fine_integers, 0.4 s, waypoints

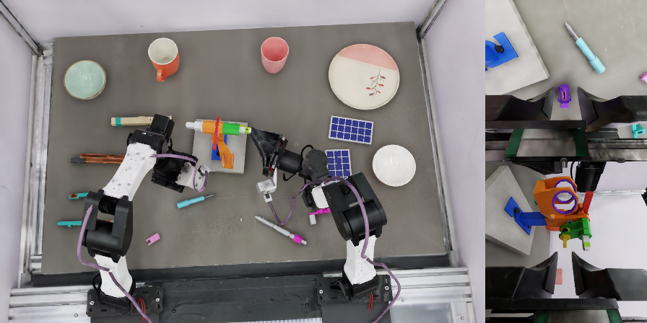R 407 -59 130, 40 92 2, 3 -3 100, 29. L 332 160 28, -19 -39 -90, -89 46 -1, 49. Camera -14 -11 1441, 26 -1 -97, -5 -100 0
40704,-5922,12967,4489,19835,20326,2861,33230,15982,2841,14309,-23449,3351,4942

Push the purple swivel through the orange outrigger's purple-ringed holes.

40705,-5922,12967,4488,19835,20325,2922,33695,15942,2254,14573,-23405,3398,5026
